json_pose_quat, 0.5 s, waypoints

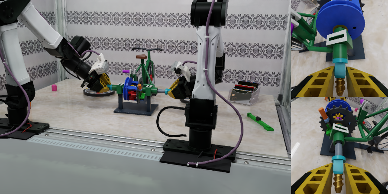R 297 -150 93, 12 90 -42, 94 4 34, 16. L 282 104 94, 34 -72 -60, -90 -5 -44, 15. Camera -865 -412 398, 92 29 -27, 30 -95 1
{"right": {"position": [0.297, -0.150, 0.093], "rotation": [0.271, -0.515, -0.668, -0.464], "gripper": 0.016}, "left": {"position": [0.282, 0.104, 0.094], "rotation": [0.121, 0.586, -0.677, 0.429], "gripper": 0.015}}

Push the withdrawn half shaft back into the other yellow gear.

{"right": {"position": [0.298, -0.150, 0.096], "rotation": [0.326, -0.573, -0.653, -0.373], "gripper": 0.012}, "left": {"position": [0.281, 0.101, 0.097], "rotation": [0.130, 0.579, -0.678, 0.434], "gripper": 0.012}}
